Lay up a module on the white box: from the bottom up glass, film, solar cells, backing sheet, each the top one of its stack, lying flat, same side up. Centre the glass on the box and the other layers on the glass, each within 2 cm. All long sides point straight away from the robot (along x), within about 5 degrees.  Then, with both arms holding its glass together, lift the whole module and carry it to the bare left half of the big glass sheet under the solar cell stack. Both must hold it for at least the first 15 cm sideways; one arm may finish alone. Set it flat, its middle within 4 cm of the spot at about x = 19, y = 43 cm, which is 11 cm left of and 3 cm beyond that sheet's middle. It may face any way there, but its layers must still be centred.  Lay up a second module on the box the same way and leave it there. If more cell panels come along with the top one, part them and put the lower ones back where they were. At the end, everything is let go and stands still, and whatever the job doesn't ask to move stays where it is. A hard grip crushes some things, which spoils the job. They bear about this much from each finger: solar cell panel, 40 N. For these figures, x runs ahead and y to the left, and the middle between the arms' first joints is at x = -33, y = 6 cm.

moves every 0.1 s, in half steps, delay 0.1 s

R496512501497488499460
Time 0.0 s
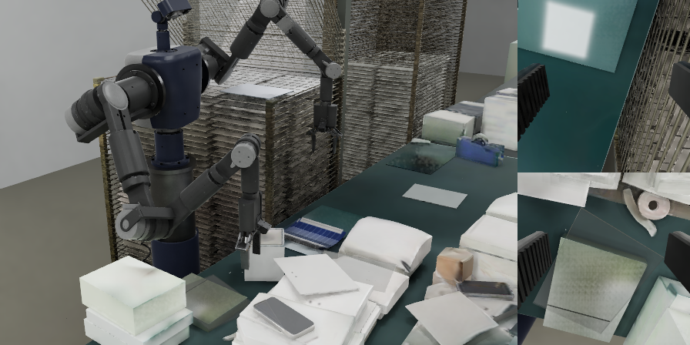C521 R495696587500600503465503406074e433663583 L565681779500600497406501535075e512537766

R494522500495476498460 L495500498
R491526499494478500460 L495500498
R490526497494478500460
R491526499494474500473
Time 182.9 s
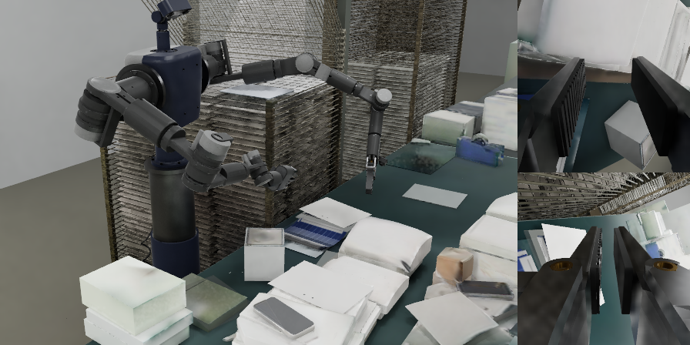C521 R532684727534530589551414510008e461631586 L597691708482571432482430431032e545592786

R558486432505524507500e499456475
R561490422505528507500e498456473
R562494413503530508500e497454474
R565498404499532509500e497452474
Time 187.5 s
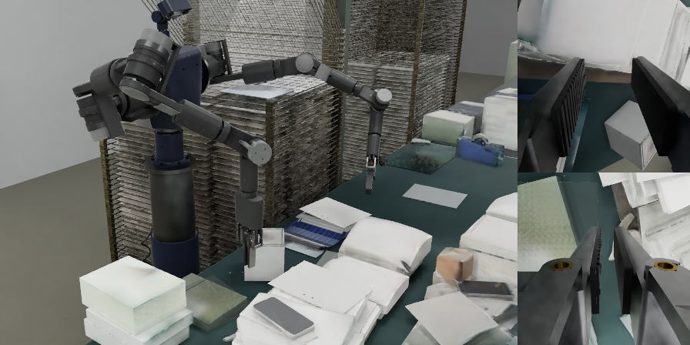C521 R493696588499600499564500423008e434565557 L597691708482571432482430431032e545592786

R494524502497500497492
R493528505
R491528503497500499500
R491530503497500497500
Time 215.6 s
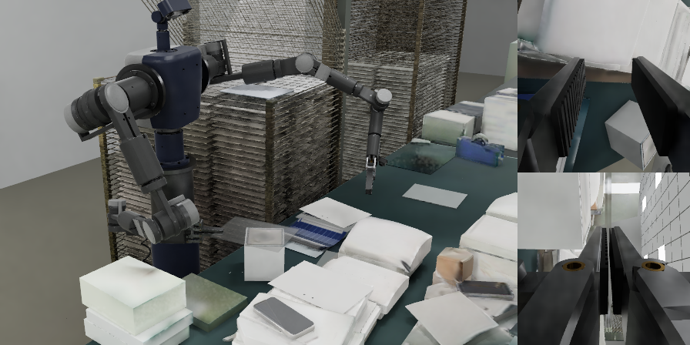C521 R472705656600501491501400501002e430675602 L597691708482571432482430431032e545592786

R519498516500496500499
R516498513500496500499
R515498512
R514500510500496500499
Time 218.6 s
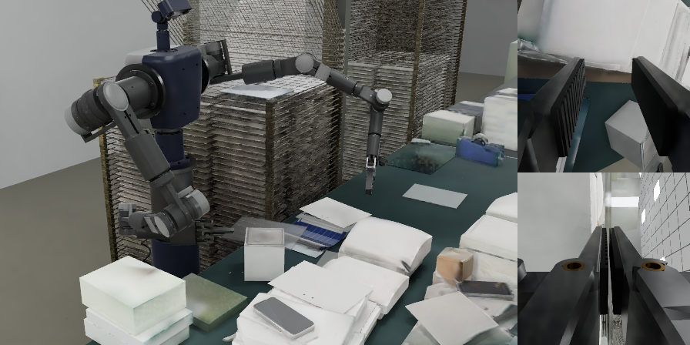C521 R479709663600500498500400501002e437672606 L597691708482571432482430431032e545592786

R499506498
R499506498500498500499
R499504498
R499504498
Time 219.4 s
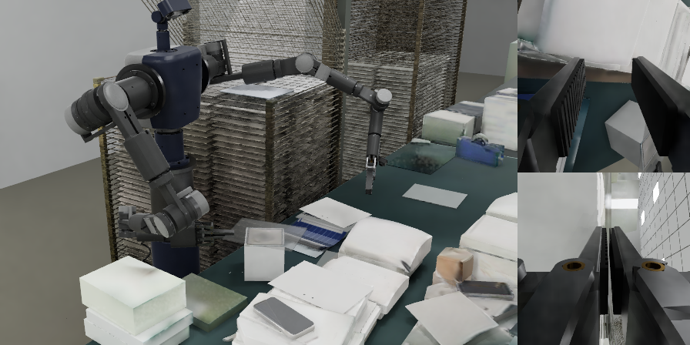C521 R479710663600500500500400501002e437672606 L597691708482571432482430431032e545592786

R500504500
R500504500
R500506500
R500506500
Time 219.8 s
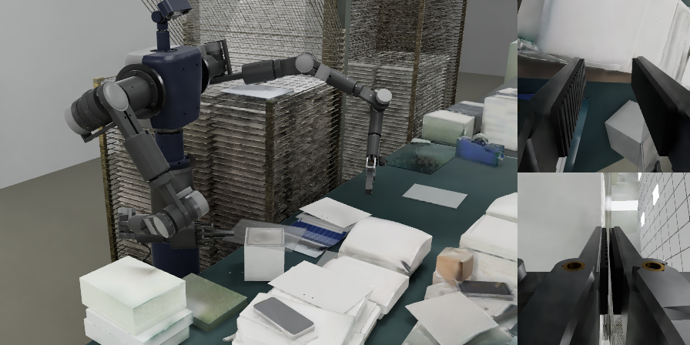C521 R479711663600500500500400501002e437672605 L597691708482571432482430431032e545592786

R499504498
hold
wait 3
R501500502500500500518
R501500502500500500518
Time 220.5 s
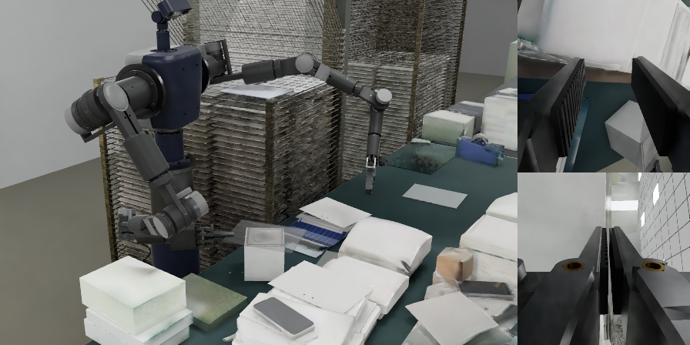C521 R479712662600500500500400501002e436673605 L597691708482571432482430431032e545592786

R500500500500500500516
R500500500500500500505
hold
hold
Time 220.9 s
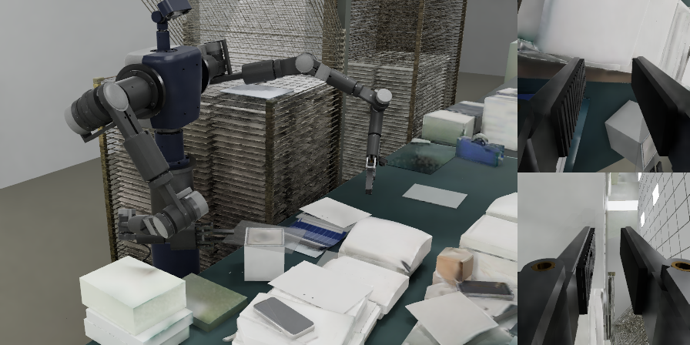C521 R479712662600500500500400501018e436673605 L597691708482571432482430431032e545592786

hold
R500502500
R500504500
R489502500
R483500500
R481502501
R481502501
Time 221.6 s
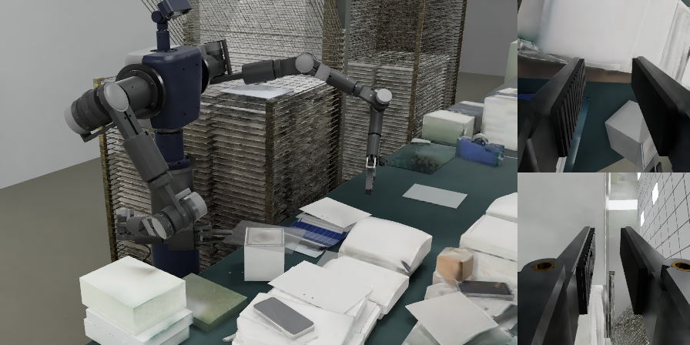C521 R478712662600499500499400501018e435673606 L597691708482571432482430431032e545592786

R483502500
R491502499
R492502501
R489500500
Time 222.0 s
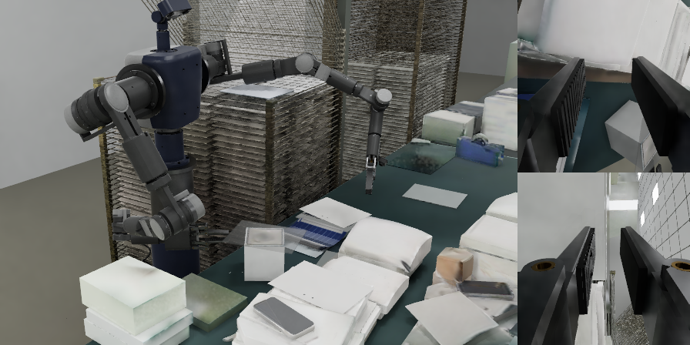C521 R475712663600500500500400500018e434675606 L597691708482571432482430431032e545592786

R487500500
R489500500
R491502499
R492502501
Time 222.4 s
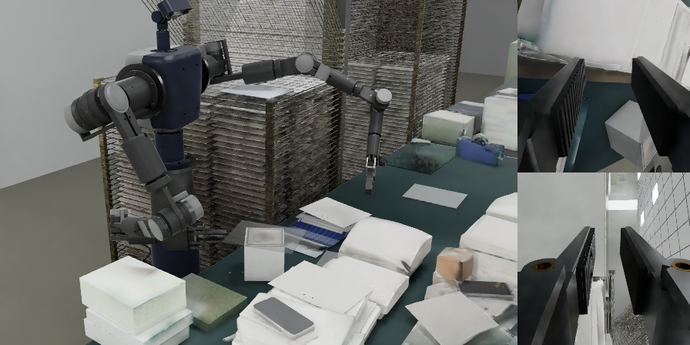C521 R472712663600500500500400501018e433675607 L597691708482571432482430431032e545592786

R492500501
R493500498
R494500500
R496500500
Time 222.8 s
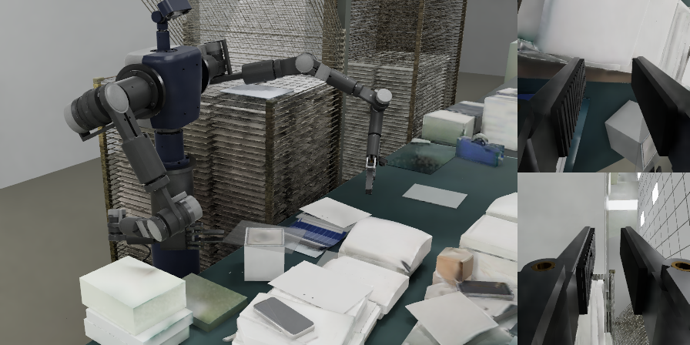C521 R471712662600500500500400501018e432676607 L597691708482571432482430431032e545592786

R496502500
R496500500
R494500500
R494500500
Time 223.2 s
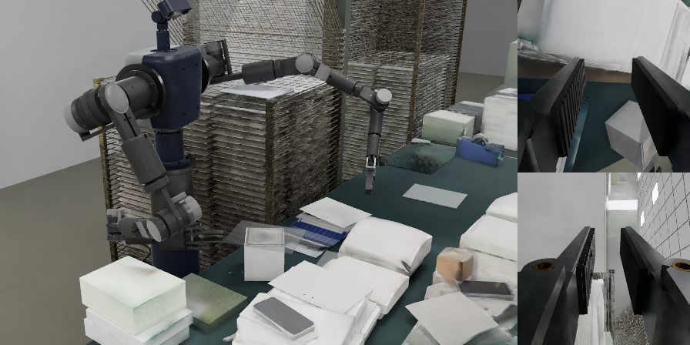C521 R470712662600500500500400501018e431676607 L597691708482571432482430431032e545592786

R494502500
R496502500
R496500500e505500507
R496500500e505500509
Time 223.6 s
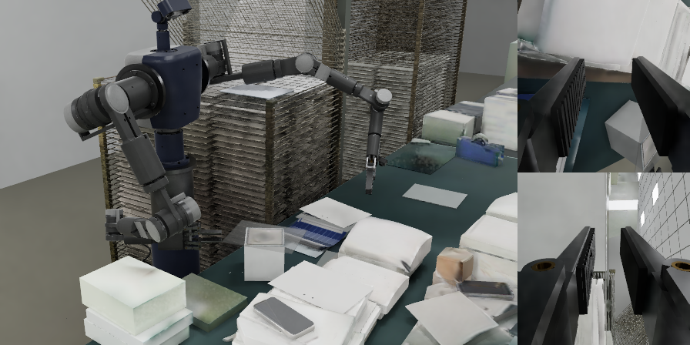C521 R469712662600500500500400501018e431677607 L597691708482571432482430431032e545592786

R496500501
hold
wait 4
R501462502
R503426501501502502500
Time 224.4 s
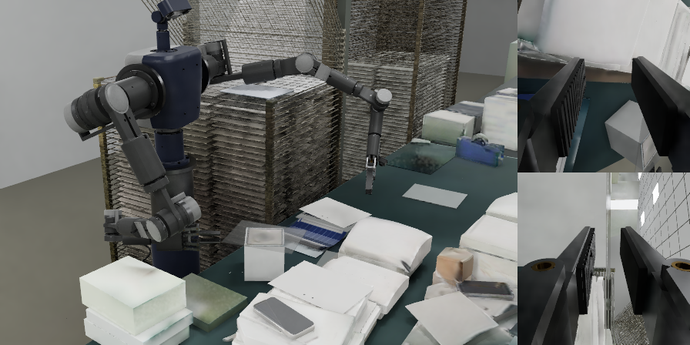C521 R468711661600500500500400502018e432676608 L597691708482571432482430431032e545592786

R516446503503504503500
R527478503503504503500
R529490502501504504500
R529490502501506504500
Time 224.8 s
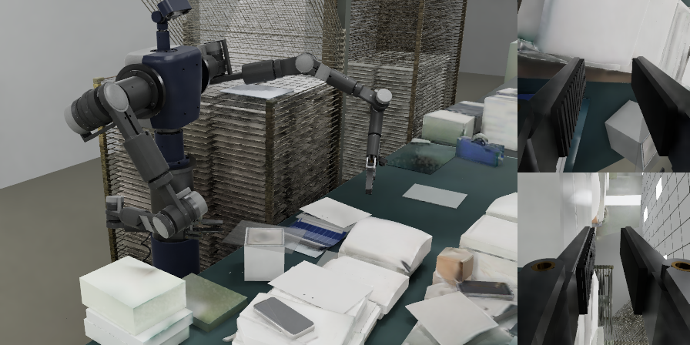C521 R470703662600502497502400501018e436674608 L597691708482571432482430431032e545592786

R529488502501506502500
R529488504501504502500
R529490502501504504500
R520492501
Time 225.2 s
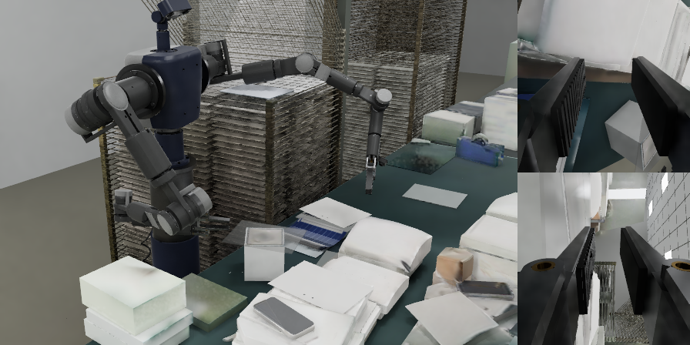C521 R476701662600504494504400500018e439672608 L597691708482571432482430431032e545592786

R522494501501504502500
R526496501500506504500
R530494502501506504500
R530492502501504504500
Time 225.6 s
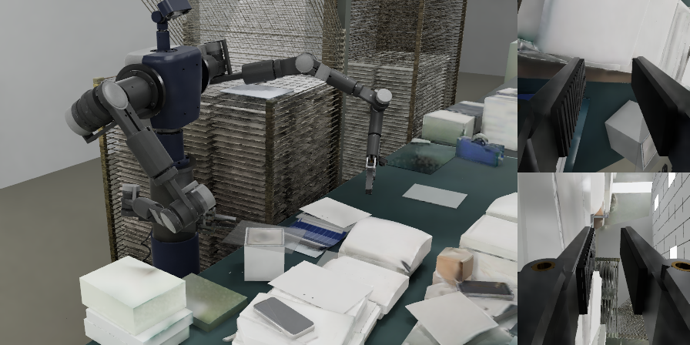C521 R481700662599508490508400500018e442670608 L597691708482571432482430431032e545592786

R530494500501506504500
R530494500501506504500
R530494502501504504500
R528494500501504504500
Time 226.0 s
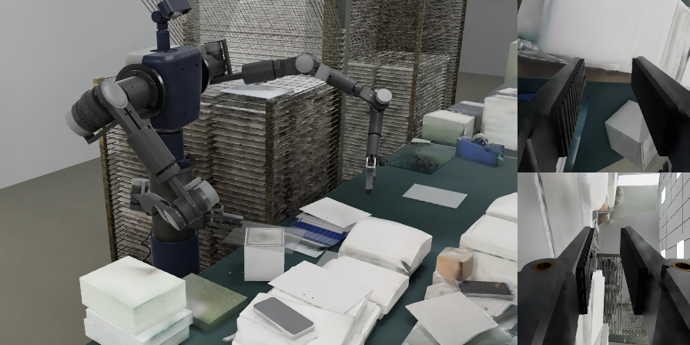C521 R487700663598511486511401498018e444668608 L597691708482571432482430431032e545592786

R530496500501506504500
R530496500501506504500
R529496498502504506500
R529498498502504506500
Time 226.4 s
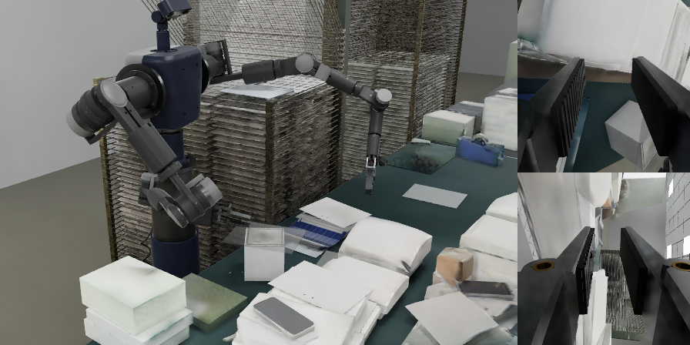C521 R493699663597515483514401496018e447665608 L597691708482571432482430431032e545592786

R531498497501506504500e521482505
R531498497501506504500e524482506
R532496501501504504500
R530498500502504506500
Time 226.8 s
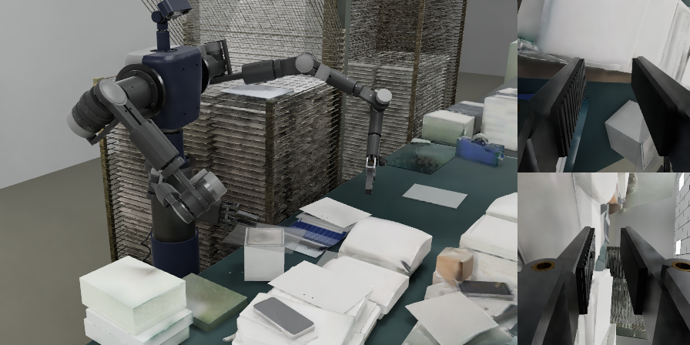C521 R499699662596519480518402495018e450662608 L597691708482571432482430431032e545592786

R528500496503504508500
R530500495503504508500
R531500493503504508500
R530500493503504508500e521476499
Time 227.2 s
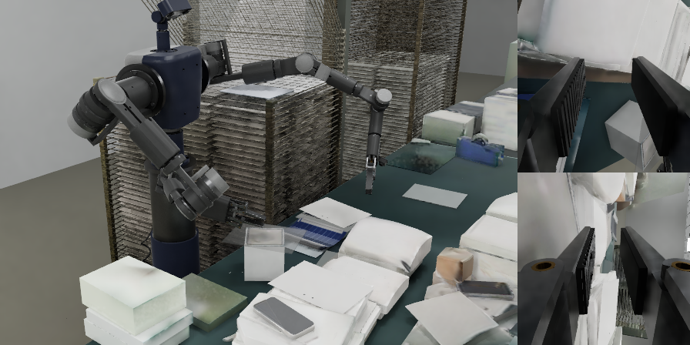C521 R505700663594525478524403492018e453660607 L597691708482571432482430431032e545592786

R530500493500504506500e524476502
R533498496500504506500
R530500495503504508500
R526500495502504506500
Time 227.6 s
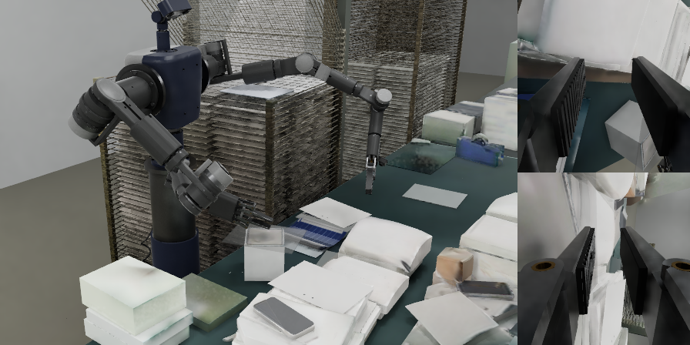C521 R510701661592530476529405490018e455656607 L597691708482571432482430431032e545592786

R525502493503504508500
R527504492504504511500e523468494
R530502489504504511500e527462492
R533496492503502509500
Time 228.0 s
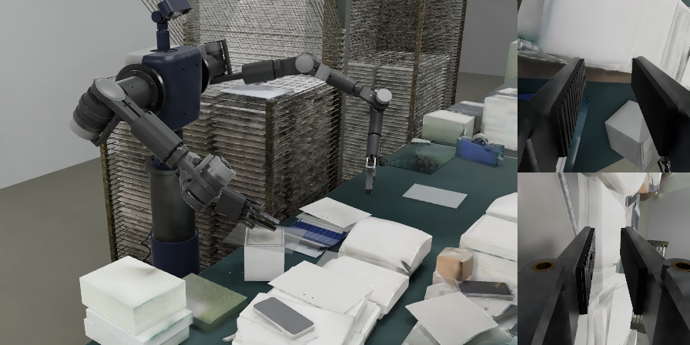C521 R515702660589539474536408487018e458652605 L597691708482571432482430431032e545592786

R531500491503504509500
R527500488503504509500
R527500488505504513500e521462488
R527500486506504515500e525452487
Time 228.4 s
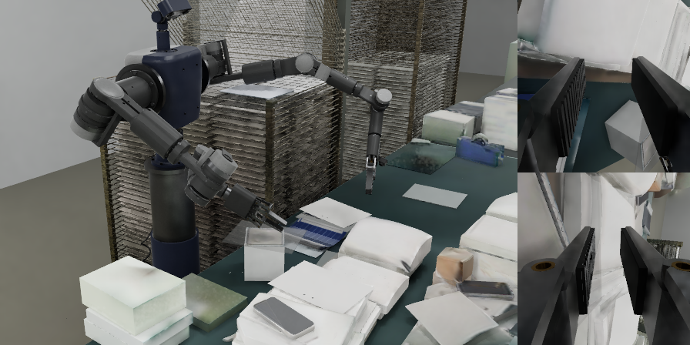C521 R520703659584547474544412483018e461646602 L597691708482571432482430431032e545592786

R534494488505502513500
R531498486506504515500
R521496488503504509500
R520496486504502511500e514460486
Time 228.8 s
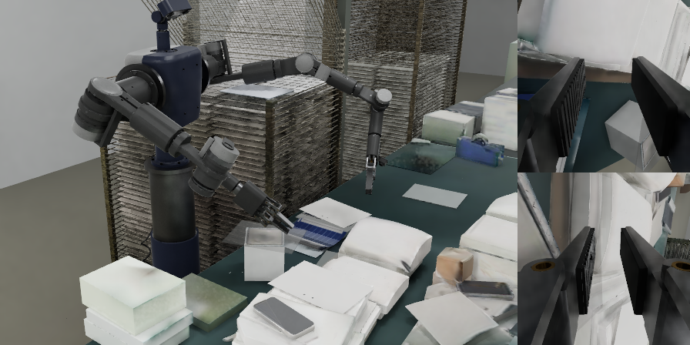C521 R526703657578557474553418479018e464639599 L597691708482571432482430431032e545592786

R522500485505502519500e516448479
R533490479505504519500
R525492487505504513500
R522492485507504514500
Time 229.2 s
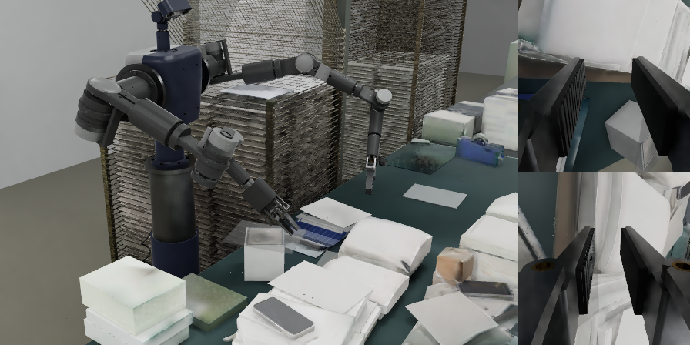C521 R529704656570567476563426476018e466632596 L597691708482571432482430431032e545592786

R522496483510502520500e506452476
R526492478508504521500e508448476
R528490477506504521500
R527492480511504524500
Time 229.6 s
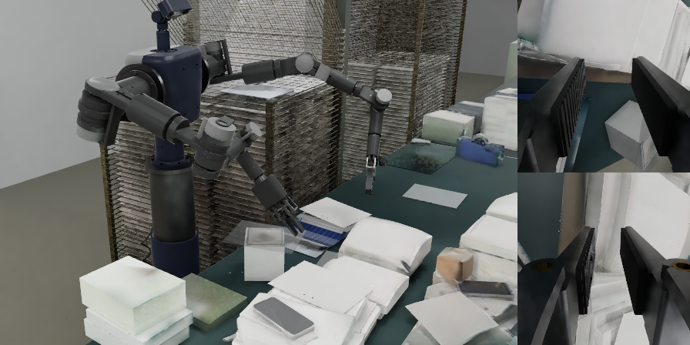C521 R533704653557579479574439471018e467624591 L597691708482571432482430431032e545592786

R523494481510504520500
R524494478510504520500
R523498481510502526500e505474496
R523496481508504521500e507478502
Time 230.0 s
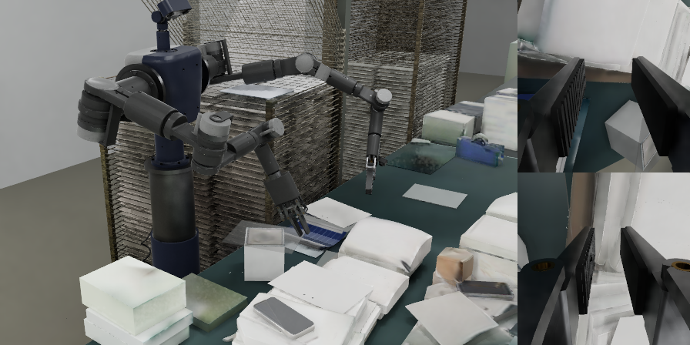C521 R536704649542590485583456466018e467620588 L597691708482571432482430431032e545592786

R523496483510506520500
R522502483511504524500
R522500483508504521500
R520502486508504521500
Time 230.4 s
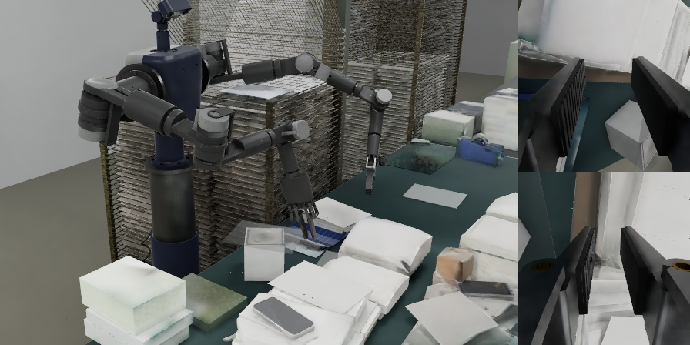C521 R540704645527596489588471462018e468617589 L597691708482571432482430431032e545592786

R522506485511504524500
R520506486510504522500
R520510490508504521500
R519514493507502519500
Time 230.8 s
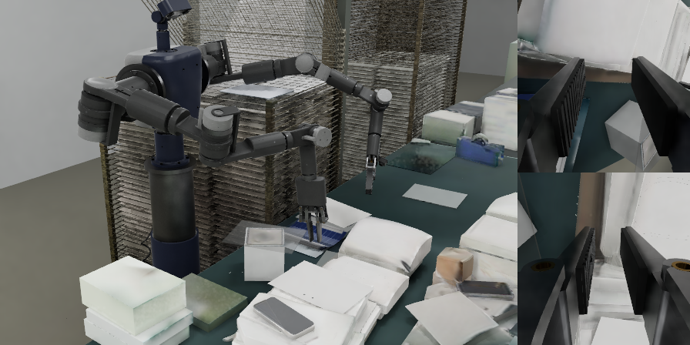C521 R544705641509599496591490459018e471617596 L597691708482571432482430431032e545592786

R515514494508502516500
R509518497503502509500
R503520503
R500520504
